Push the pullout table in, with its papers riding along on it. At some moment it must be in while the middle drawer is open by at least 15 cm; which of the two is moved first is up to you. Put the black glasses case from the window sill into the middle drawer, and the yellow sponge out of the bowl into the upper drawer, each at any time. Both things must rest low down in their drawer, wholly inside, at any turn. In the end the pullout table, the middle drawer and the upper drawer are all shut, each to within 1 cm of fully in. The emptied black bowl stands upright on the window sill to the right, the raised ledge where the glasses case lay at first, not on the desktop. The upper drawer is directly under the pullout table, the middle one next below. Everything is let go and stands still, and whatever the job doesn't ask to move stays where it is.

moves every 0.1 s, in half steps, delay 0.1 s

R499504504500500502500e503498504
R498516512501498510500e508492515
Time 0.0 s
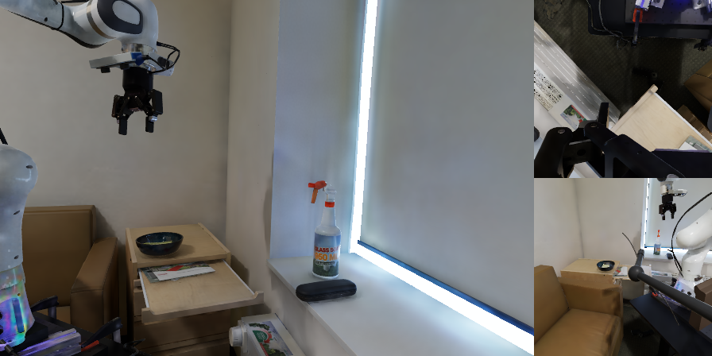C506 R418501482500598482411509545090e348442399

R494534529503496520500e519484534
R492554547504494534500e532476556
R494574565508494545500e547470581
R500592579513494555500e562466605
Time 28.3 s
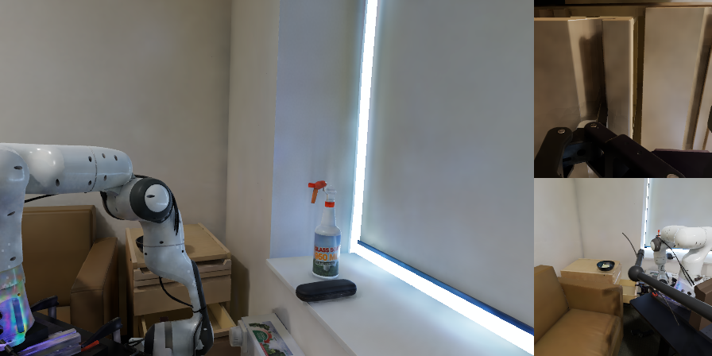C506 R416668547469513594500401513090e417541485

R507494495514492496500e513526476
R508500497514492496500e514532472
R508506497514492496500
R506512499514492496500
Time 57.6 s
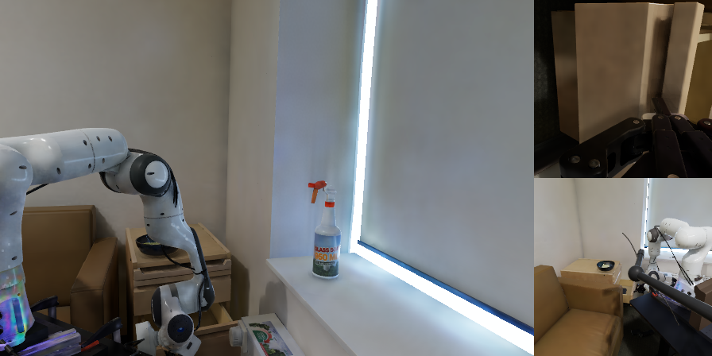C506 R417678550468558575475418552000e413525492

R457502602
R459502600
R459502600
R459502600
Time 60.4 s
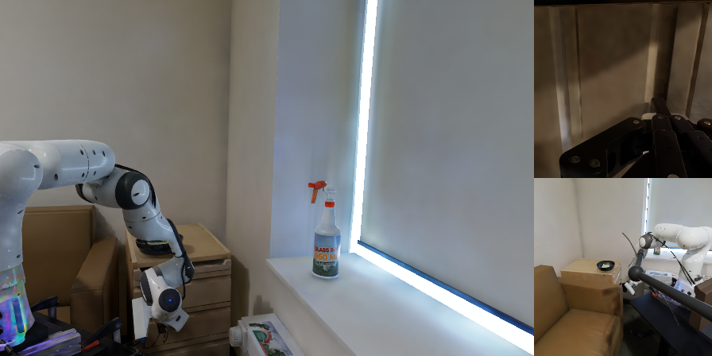C506 R400680590468559574477419554000e395536500

R499492510
R499490510
R497490510
R497490510
R507484493509506507540
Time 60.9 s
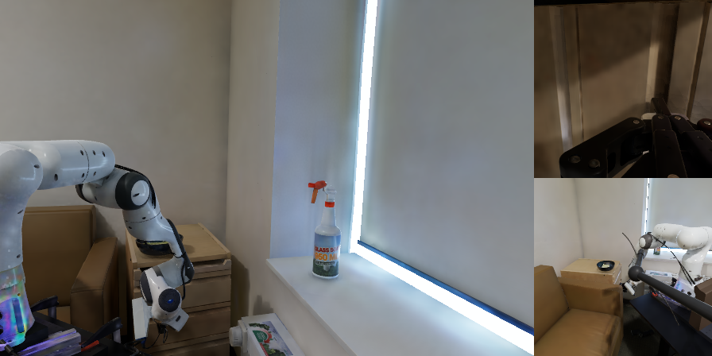C506 R400680590468559574477419554000e395536500

R517478474514514514540
R529464456523524521540
R537448443529530524540
R542434438531534524540
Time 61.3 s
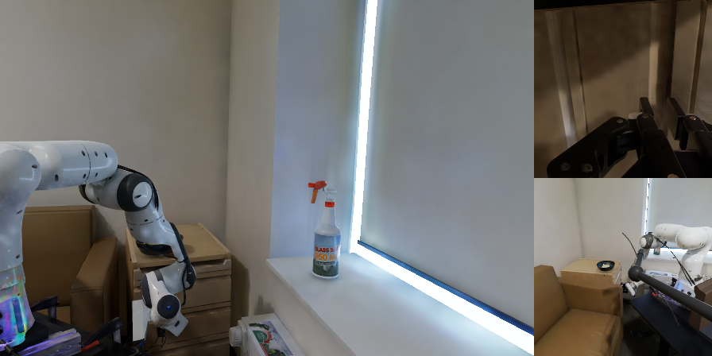C506 R401679588469553579486415551026e399536498

R541428430527536523540
R534416437525536523540
R525406448525536521540
R517394461523536521531
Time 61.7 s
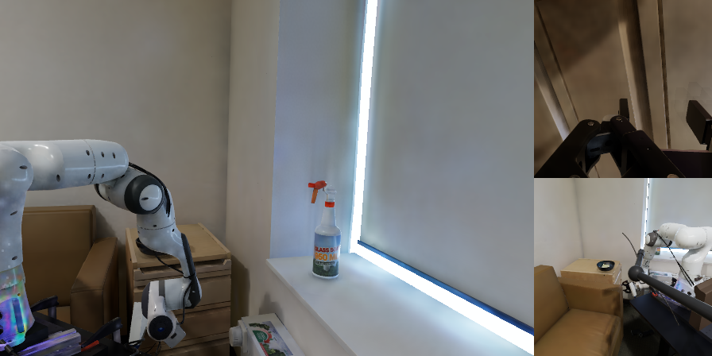C506 R407672584479535591507408538063e409534493

R512386470523536521522
R509382477521534521512e545422474
R511382476521534521500e541424474
R511384476521534521500
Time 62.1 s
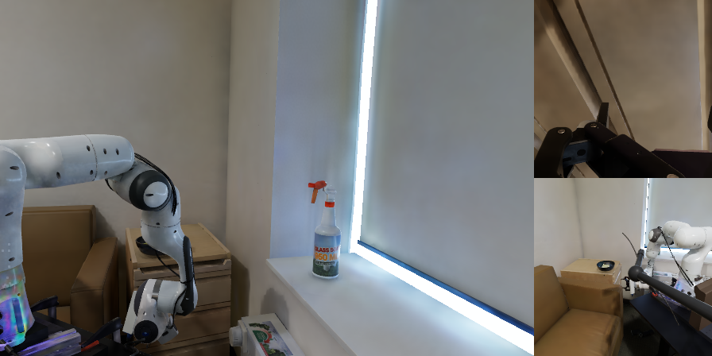C506 R410658585492520598526406521090e416529489

R511386474519536522500
R506400481517532520500
R502412488514530516500
R497438490507520509500
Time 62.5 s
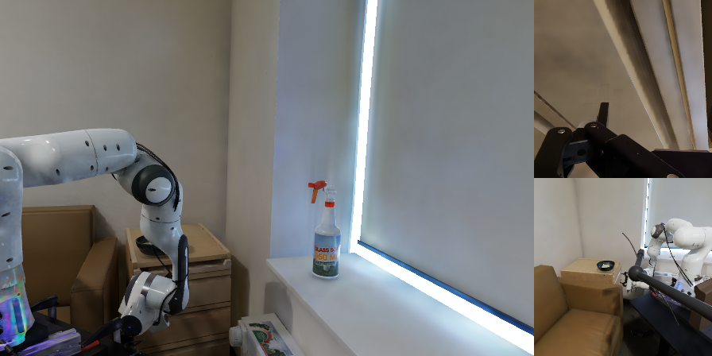C506 R411643588507508599540408504090e419524486

R494462487503512504500
R494478483498508498500
R498484482497506496500
R498486482496504497500
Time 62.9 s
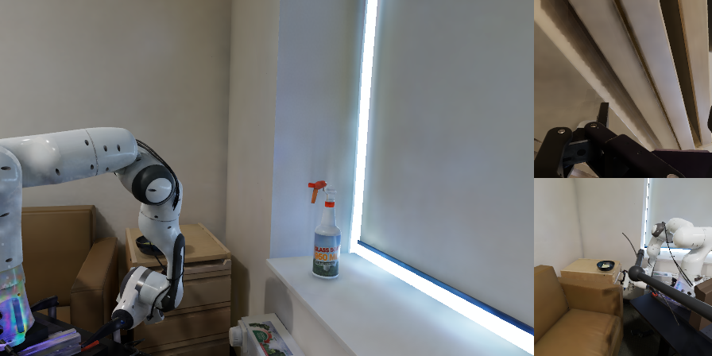C506 R410638592512504599544410498090e420523486

R496488484496504497500e513486488
R498492482496504497500e514486486
R501494478496502497500
R502502471494502497500
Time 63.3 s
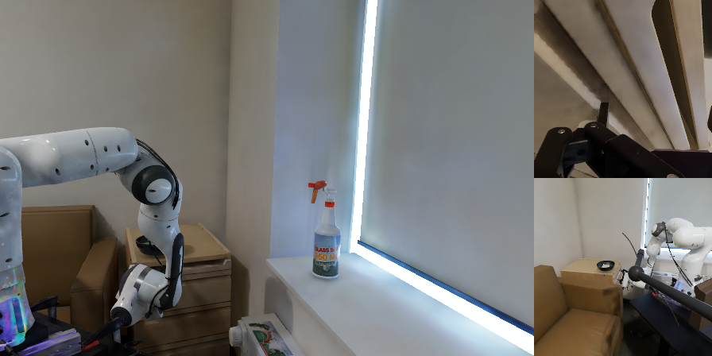C506 R409636594513503599545411497090e420523486

R502506469493502495500
R500506470493502495500
R498506470493502495500
R499504474494502497500
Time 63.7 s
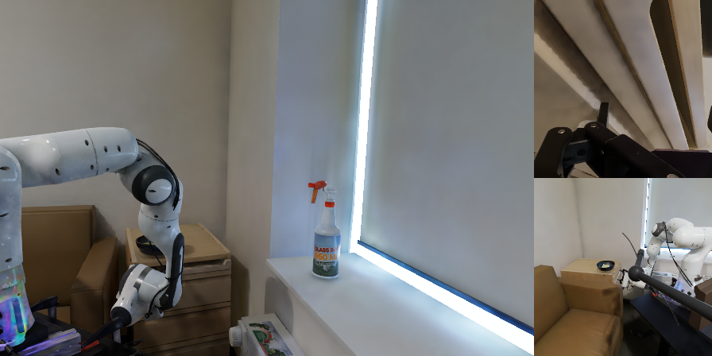C506 R409636593514503599544410497090e421523485

R499500480
R501496490
R499492496
R500492502
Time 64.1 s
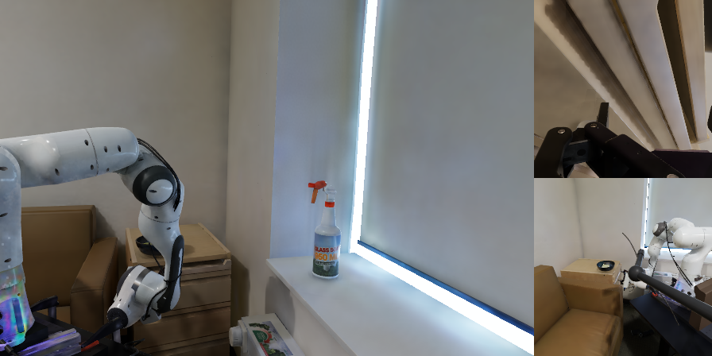C506 R409637590515505599543410498090e422522484

R501494504
hold
hold
R498504500
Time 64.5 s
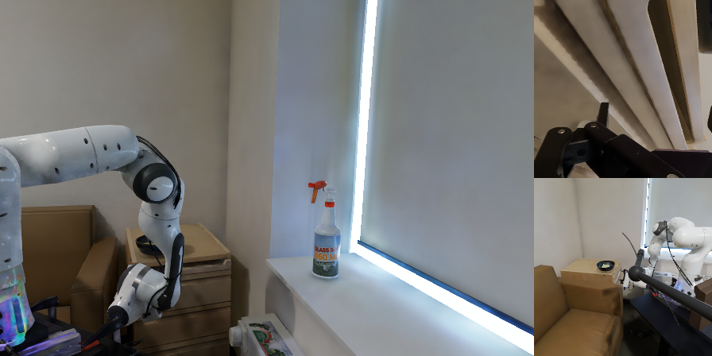C506 R410636590515506599542409499090e422521484

R496504501
R498504500
R498504502
hold
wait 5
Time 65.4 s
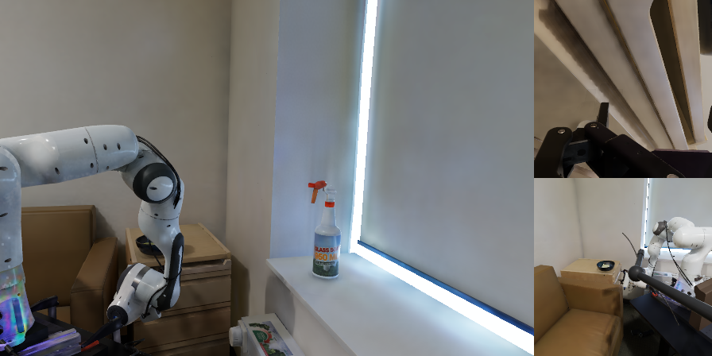C506 R409636590515506599542409499090e422521484

hold
hold
hold
hold
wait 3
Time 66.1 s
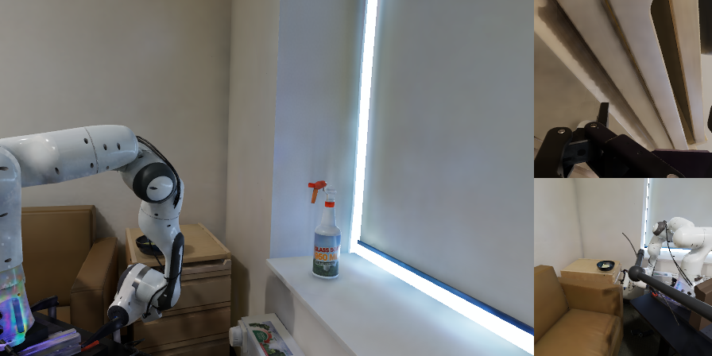C506 R409636590515506599542409499090e422521484

R495500509
R490500519
R487500526
R486500530
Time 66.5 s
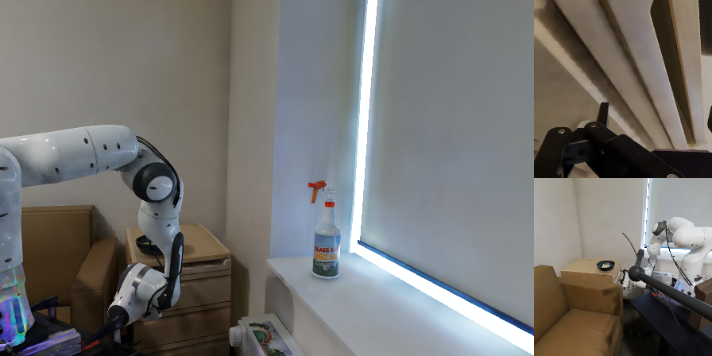C506 R409636591514506599542409499090e421521485

R488500528
R489500526
R494500519e507514493
R496500515e511514489
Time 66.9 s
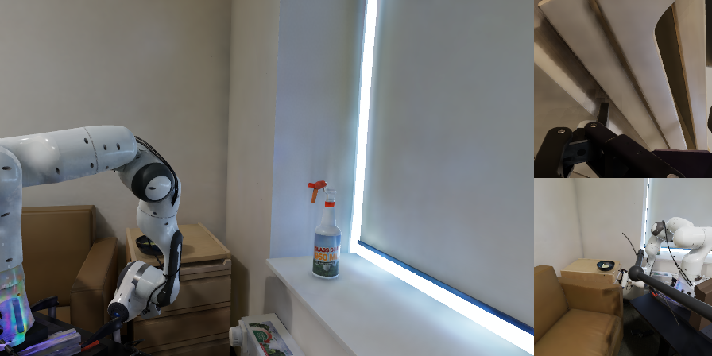C506 R407635595514505599542409499090e419521487

R499500510
R501498508
R504494503
R504488503
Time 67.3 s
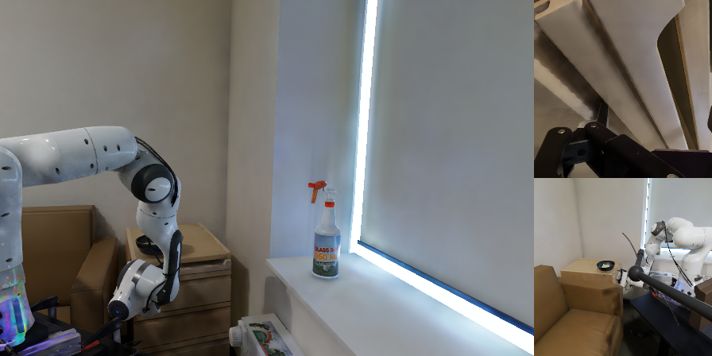C506 R406635597513506599543410499090e419521487

R504484501
R504478501
R506474497
R505470495e529490472
R503472494e529490472
R501474494
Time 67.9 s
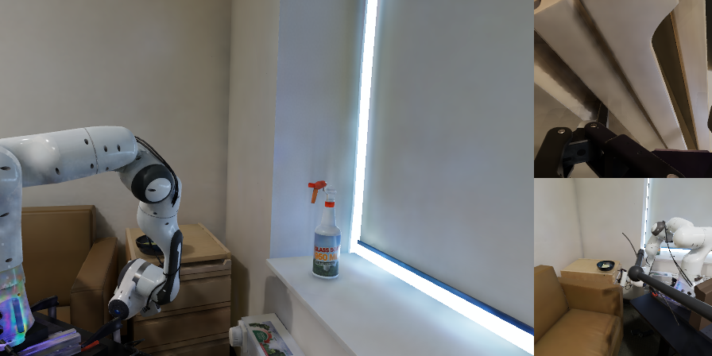C506 R407634597514506599544410499090e420521486

R499476494
R499476494
R499476494
R499476494
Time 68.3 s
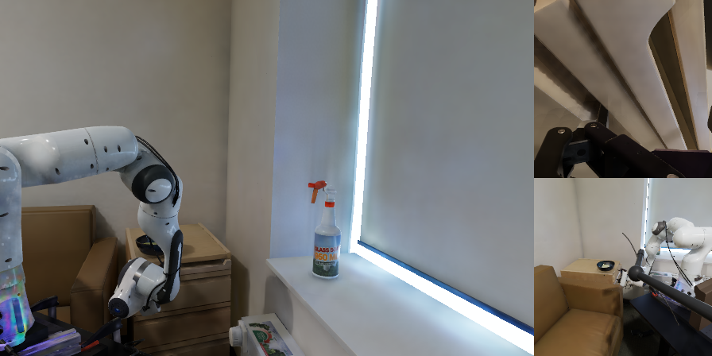C506 R407634597515507599544410500090e421521485

R501476492
R499476494
R500476498
R496476503506498501500
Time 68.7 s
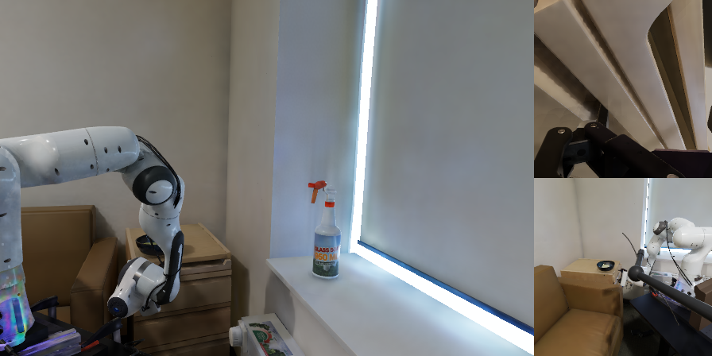C506 R407634595515508598542409501090e422521484

R495476507506498501500
R493476511506498501500
R491476511506498501500
R493476511506498501500
R493476509506498501500
R495476507506498501500
R497476504506498501500
R498476500506498501500
R499476494506498501500
R503476490506498501500
R506476483
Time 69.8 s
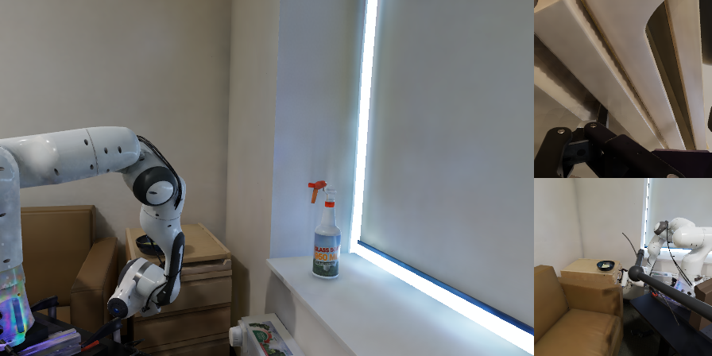C506 R408634594515508599542409501090e423521482

R507476477
R509476473506496499500
R510476468505492495500
R509474464505488491500
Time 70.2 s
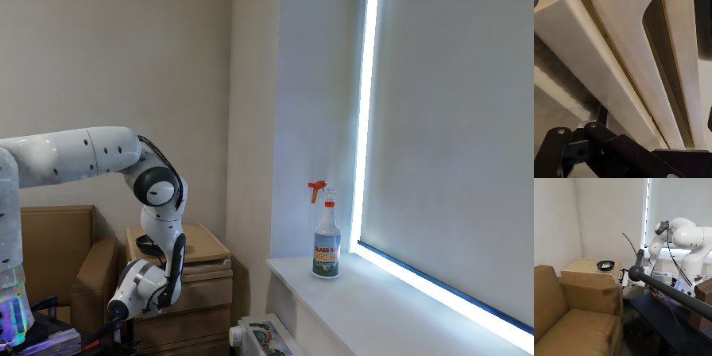C506 R409634592514507599542409500090e425521481

R511474462503486490500
R513474458502484488500
R514474454502484486500
R516474450502482484500
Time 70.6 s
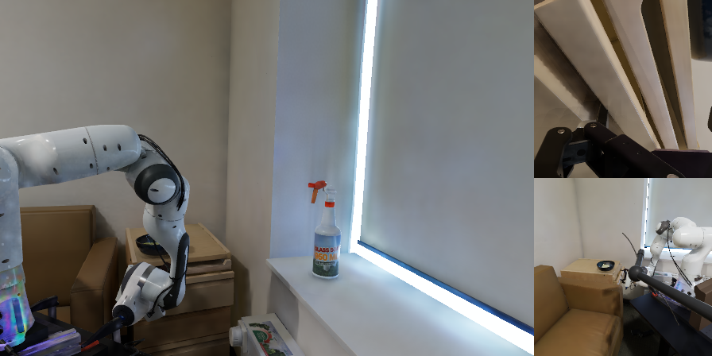C506 R410634588509505599537407502090e426520479

R517474445502482482500
R519474445502482482500
R519474443502482482500
R519474443502482482500
